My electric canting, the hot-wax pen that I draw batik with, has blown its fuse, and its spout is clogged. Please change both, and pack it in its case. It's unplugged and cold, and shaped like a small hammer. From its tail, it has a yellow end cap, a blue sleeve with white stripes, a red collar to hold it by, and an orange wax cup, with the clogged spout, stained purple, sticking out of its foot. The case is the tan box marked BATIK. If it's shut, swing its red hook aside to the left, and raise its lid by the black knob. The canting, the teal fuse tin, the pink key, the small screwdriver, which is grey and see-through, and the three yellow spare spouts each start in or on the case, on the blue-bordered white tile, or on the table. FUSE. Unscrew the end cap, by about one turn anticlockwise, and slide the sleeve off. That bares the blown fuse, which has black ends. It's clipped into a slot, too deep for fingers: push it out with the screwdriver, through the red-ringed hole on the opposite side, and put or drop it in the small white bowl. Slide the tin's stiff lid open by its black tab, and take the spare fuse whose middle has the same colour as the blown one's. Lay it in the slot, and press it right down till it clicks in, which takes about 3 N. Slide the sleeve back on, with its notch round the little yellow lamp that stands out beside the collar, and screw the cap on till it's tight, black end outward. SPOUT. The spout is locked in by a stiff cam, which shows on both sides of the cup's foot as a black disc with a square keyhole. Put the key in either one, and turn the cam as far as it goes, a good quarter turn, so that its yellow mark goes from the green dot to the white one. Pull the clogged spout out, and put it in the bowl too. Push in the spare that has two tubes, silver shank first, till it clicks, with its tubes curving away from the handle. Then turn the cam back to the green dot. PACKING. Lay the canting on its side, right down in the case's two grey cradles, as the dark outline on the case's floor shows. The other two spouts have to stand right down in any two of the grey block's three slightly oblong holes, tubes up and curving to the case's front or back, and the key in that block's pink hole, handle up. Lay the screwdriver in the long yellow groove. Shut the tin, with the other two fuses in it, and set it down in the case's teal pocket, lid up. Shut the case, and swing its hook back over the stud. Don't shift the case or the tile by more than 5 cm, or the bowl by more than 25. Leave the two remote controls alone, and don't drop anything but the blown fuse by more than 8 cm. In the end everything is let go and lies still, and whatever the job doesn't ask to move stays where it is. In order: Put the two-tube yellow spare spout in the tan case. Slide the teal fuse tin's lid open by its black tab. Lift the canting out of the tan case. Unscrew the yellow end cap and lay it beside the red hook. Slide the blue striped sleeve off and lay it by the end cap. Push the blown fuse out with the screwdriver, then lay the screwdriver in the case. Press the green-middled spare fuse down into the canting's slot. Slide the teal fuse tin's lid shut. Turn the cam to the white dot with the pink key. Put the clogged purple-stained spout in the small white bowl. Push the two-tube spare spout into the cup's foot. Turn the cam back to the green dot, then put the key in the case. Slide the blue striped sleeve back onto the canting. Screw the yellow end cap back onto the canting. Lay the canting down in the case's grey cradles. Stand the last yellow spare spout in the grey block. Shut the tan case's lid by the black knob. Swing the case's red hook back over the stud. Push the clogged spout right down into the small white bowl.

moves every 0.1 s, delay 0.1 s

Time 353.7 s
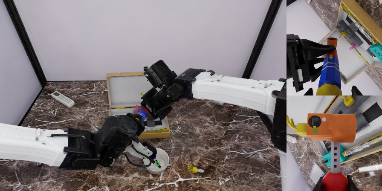C541 R502631380458581541565559452030 L494620357532536588452586482054

L502496497472471424500
L502496497472470422500
R498500499 L502496497472470422500
L502496497472470421500
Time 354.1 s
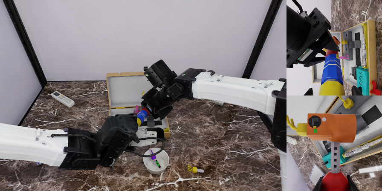C541 R502631381458581542565559452030 L493619357531537588521587456054

L502496497471469421500
L502496497471469420500
L502496497471469420500
L502495497471469420500
